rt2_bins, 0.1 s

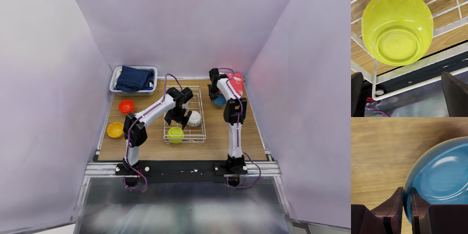R 503 -248 61, 29 -11 -95, -4 -99 10, 8. L 226 30 166, -2 -12 -99, -42 -90 11, 84. Camera -165 49 952, 49 -1 -87, -1 -100 1

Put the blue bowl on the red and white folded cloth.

0 127 128 126 128 129 127 255 128 128 126 128 129 128 3
